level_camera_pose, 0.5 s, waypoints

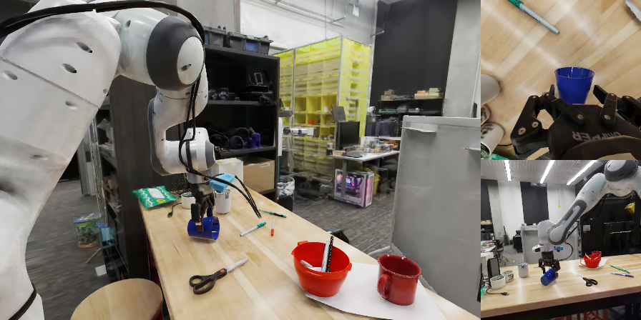R -124 399 819, 7 100 -1, -25 1 -97, 87. Camera 446, 0 20 98, 100 1 0
R469600455507600499475501403087

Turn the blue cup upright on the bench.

R471604452464593508478500403088
